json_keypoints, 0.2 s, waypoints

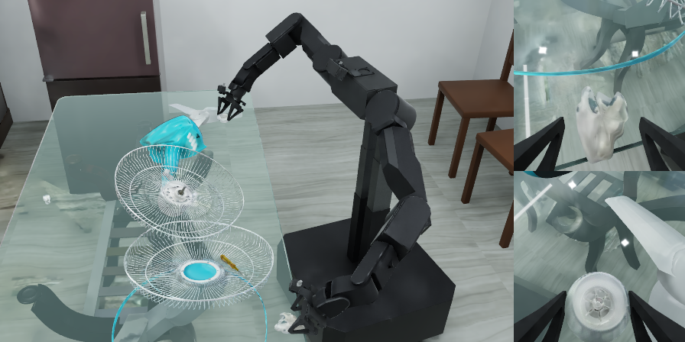R 339 -509 70, 62 27 -74, 38 -93 -3, 62. L 474 575 28, 62 -33 -71, -47 -88 0, 76. Camera 907 1487 1201, -28 -78 -56, -94 34 0
{"right": {"points": [264.6, -541.8, 158.5, 323.3, -470.9, 71.3, 354.5, -547.0, 69.2]}, "left": {"points": [399.4, 615.1, 113.4, 451.4, 533.2, 28.1, 496.4, 617.6, 28.2]}}

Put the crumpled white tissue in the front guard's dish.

{"right": {"points": [269.5, -567.9, 170.6, 341.8, -520.8, 84.7, 355.5, -559.5, 84.8]}, "left": {"points": [403.3, 612.4, 109.7, 456.0, 530.5, 24.6, 501.2, 615.9, 25.3]}}
